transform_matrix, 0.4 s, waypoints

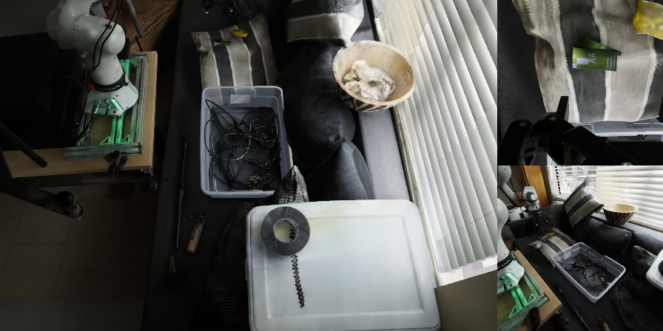R 413 438 26, 4 -11 -99, 100 2 4, 87. Camera 472 -909 1149, 2 45 -89, 100 -6 0
matrix: -0.012 0.999 0.038 0.413 0.994 0.016 -0.109 0.438 -0.109 0.037 -0.993 0.026; gripper: 0.087

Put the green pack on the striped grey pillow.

done
